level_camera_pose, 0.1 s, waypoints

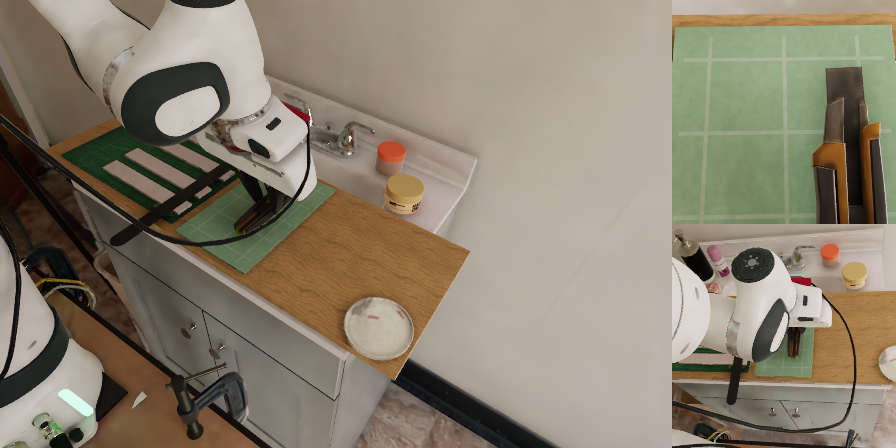R -77 473 530, 14 97 21, 82 1 -57, 31. Camera 533, 5 70 72, 100 -7 0
R481618382514597521582501443031

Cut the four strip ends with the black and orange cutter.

R481624383512597519584500445012
